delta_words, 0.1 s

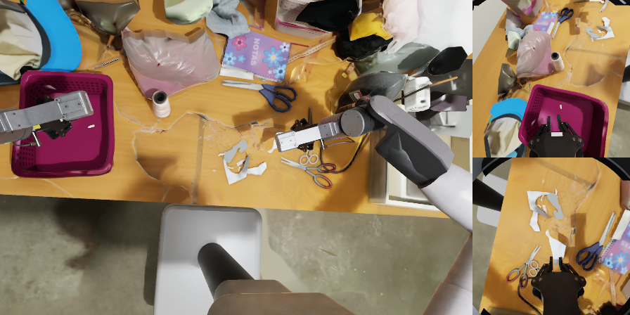R 339 772 161, -19 98 3, -26 -8 96, 15. L -233 715 181, 29 88 38, 33 28 -90, 17. Camera 862, 22 97 13, 98 -22 0

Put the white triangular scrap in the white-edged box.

R right 67 up 11 near 15 tipaway 4 cw 4 tipright 1 close 15 L right 0 tipaway 0 open 1
